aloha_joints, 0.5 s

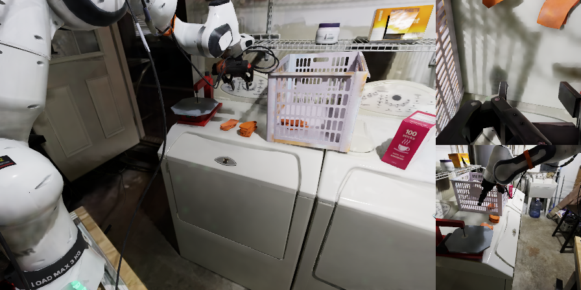R joints 11 27 -6 -92 5 146 -20, 787 91 175, 44 7 -89, -39 91 -12, 62. Camera 44 -455 449, 62 58 -52, 67 -75 -4
[0.196, 0.464, -0.099, -1.599, 0.095, 2.540, -0.355, 0.70]

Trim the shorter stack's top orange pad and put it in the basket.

[0.287, 0.502, -0.141, -1.894, 0.102, 2.949, 0.001, 0.70]
